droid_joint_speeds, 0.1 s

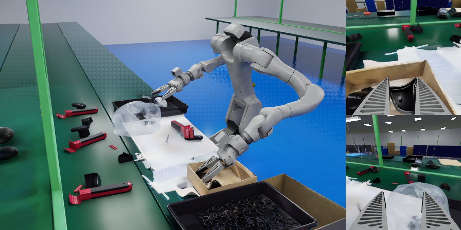R joints -152 -27 36 -155 38 -5 8, 355 -246 187, 90 31 -31, 33 -94 0, 96. L joints 127 37 -45 -125 -43 34 -17, 405 478 39, 78 -8 -62, -13 -99 -3, 65. Camera 982 1678 803, -33 -88 -34, -94 35 0

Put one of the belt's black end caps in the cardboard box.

[0.00, 0.00, 0.00, 0.00, 0.00, 0.00, 0.00, 0.18, 0.00, 0.00, 0.00, 0.00, 0.00, 0.00, 0.00, 0.33]
